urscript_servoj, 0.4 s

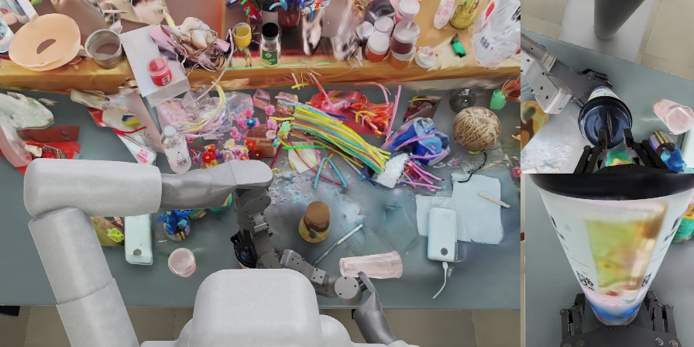R joints -17 23 -27 -88 0 -12 38, 267 19 28, 33 89 -33, 94 -35 0, 72. L joints -116 19 119 -110 -35 7 -67, 260 27 235, -22 0 -98, -37 93 8, 21. Camera 21 5 1315, 36 0 -93, 1 -100 0
servoj([-0.2896, 0.3951, -0.4677, -1.5438, -0.0039, -0.2015, 0.6596]) # right
rq_move(0) # right
servoj([-2.0255, 0.3336, 2.0832, -1.9187, -0.6061, 0.1165, -1.1688]) # left
rq_move(179) # left

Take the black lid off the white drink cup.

servoj([-0.2810, 0.3845, -0.4745, -1.5355, -0.0107, -0.1977, 0.6555]) # right
rq_move(18) # right
